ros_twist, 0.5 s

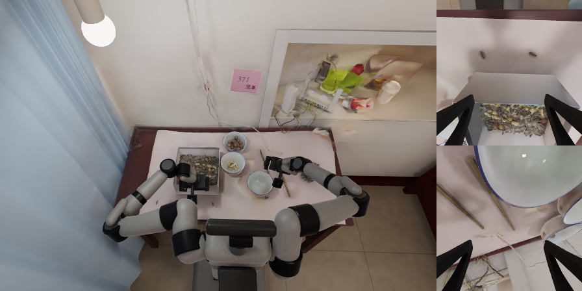R 465 -205 120, 44 23 -87, 7 96 28, 89. L 311 176 152, 0 -5 -100, -2 100 -5, 89. Camera -195 47 1300, 55 2 -83, 3 -100 -1

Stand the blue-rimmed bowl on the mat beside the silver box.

right_twist: {linear: {x: -0.087, y: -0.147, z: -0.060}, angular: {x: -0.40, y: 0.45, z: 0.48}}
right_gripper: {position: 0.089}
left_twist: {linear: {x: 0.000, y: 0.000, z: 0.000}, angular: {x: 0.00, y: 0.00, z: 0.00}}
left_gripper: {position: 0.089}
